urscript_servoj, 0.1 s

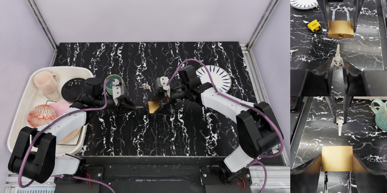R joints 28 92 57 -12 -61 -42, 256 -10 157, -13 93 -36, 99 13 -2, 57. L joints -19 76 35 11 61 26, 252 77 163, 13 -96 -25, -99 -14 0, 19. Camera -176 11 962, 51 2 -86, 1 -100 -2
servoj([0.4926, 1.6103, 0.9971, -0.2162, -1.0664, -0.7281]) # right
rq_move(88) # right
servoj([-0.3257, 1.3185, 0.6108, 0.1893, 1.0580, 0.4462]) # left
rq_move(201) # left

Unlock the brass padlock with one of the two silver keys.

servoj([0.4929, 1.6146, 1.0014, -0.2252, -1.0669, -0.7311]) # right
rq_move(206) # right
servoj([-0.3372, 1.3223, 0.6136, 0.1962, 1.0465, 0.4402]) # left
rq_move(255) # left
